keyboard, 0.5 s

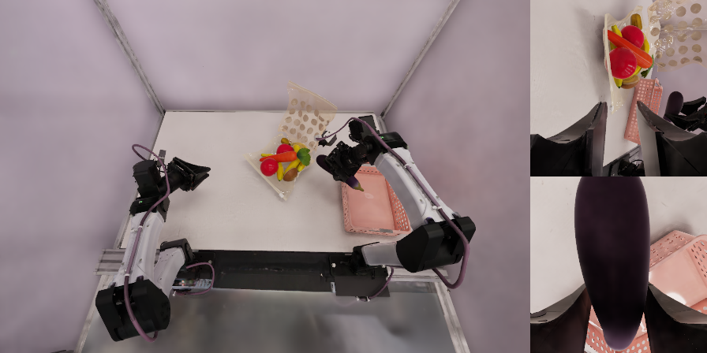R 257 665 401, -27 90 34, 65 -10 76, 44. L -220 656 404, 43 39 81, 39 -89 23, 27. Camera 838, 0 87 50, 100 1 0

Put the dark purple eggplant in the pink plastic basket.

R> d69 f21 s2 k13 e32 j7 x7 L> x1
